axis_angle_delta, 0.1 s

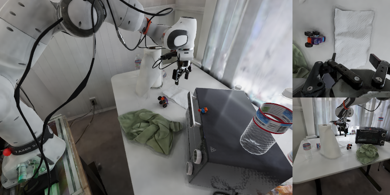R 756 -47 126, 0 0 -100, 100 8 0, 87. Camera 202 -504 566, 42 67 -62, 81 -58 -7

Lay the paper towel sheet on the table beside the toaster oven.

done
